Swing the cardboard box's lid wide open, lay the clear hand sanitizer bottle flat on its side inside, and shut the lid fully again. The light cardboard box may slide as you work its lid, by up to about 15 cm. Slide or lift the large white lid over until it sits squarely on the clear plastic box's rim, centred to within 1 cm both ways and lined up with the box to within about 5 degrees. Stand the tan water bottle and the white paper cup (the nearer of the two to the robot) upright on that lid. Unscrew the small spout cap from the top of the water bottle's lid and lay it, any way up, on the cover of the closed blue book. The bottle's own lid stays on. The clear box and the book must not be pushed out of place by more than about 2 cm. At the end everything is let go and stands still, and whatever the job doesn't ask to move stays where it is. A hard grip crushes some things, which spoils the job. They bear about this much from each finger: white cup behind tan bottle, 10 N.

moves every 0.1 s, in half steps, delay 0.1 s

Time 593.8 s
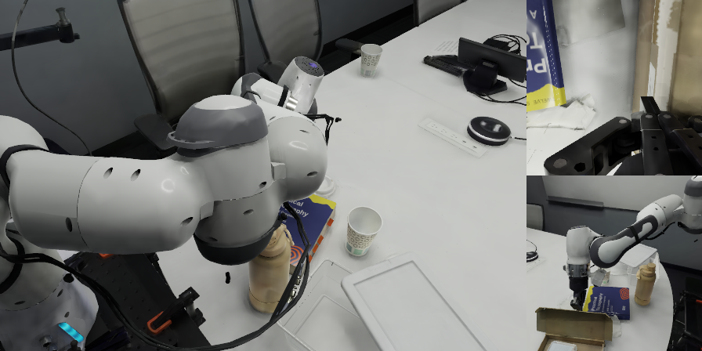C546 R491690463467592519421462548000e483591340

R448466535494508492500
R448476531494506492500
R446486534494506492500
R454492528495508491500
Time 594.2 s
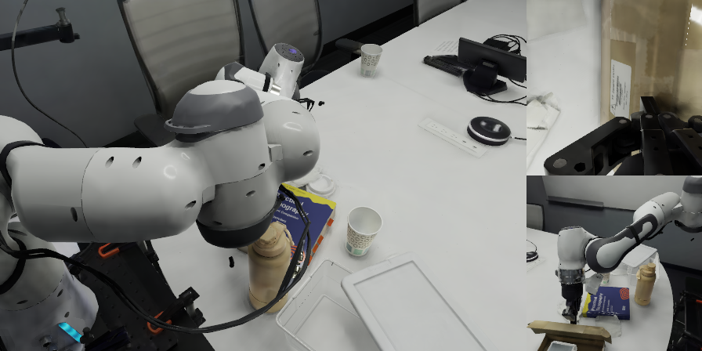C546 R480686470467592519421461547000e483589345

R447504533495508491500
R445516537495508489500
R457520531495508489500
R456536533495508489500
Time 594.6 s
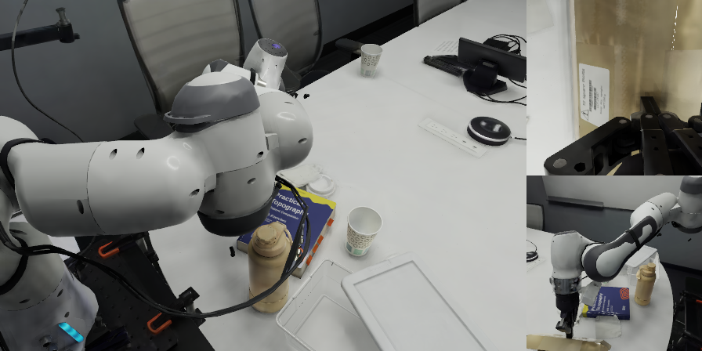C546 R471686476466592519421461548000e482589350

R457546535496508488500
R468544530497508490500
R469556532498508492500
R471566535498508492500
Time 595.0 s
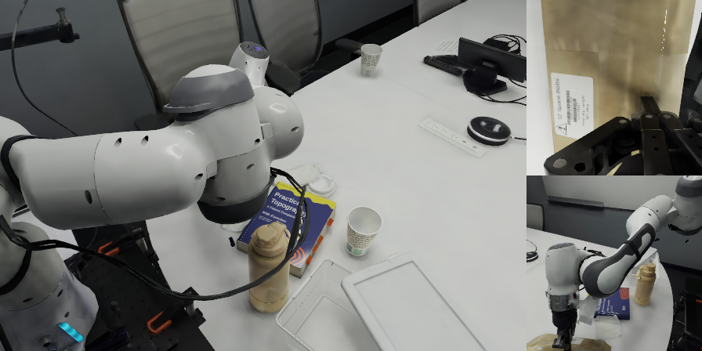C546 R462691480467593518420463548000e481590356

R483558529498508492500e485508550
R489552526499508494500e485504546
R497546524499508494500
R501536520499508494500
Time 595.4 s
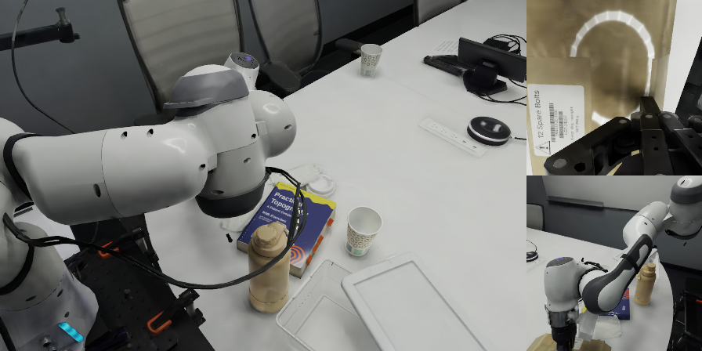C546 R457700482468593517420463548000e479593361

R503532519499510494500
R504528516500508496500
R505526513500508496500
R506522512499508494500e489486528
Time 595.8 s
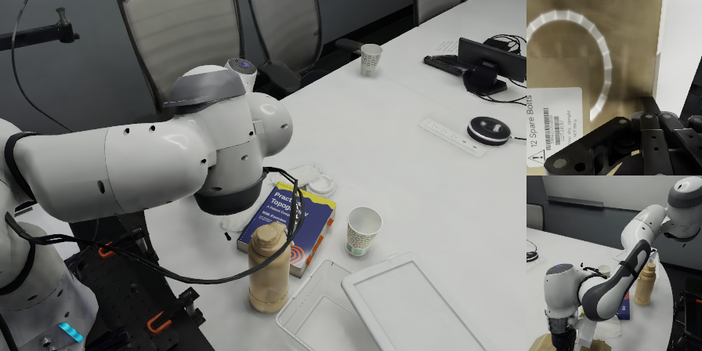C546 R456704483468593517420464548000e478594364

R506520512499508494500e489482530
R507520510499508494500
R508522507496506493500
R507522505496506493500
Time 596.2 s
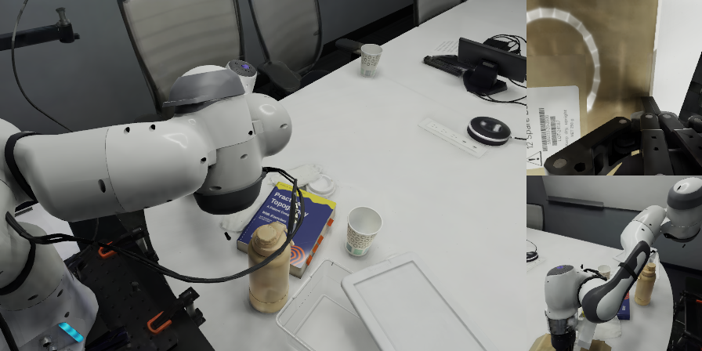C546 R456704485468593519421463548000e478595364

R507522505496506493500
R513496500496506493500
R521470496496506493500
R534426487496506493540
R546384476496506493540
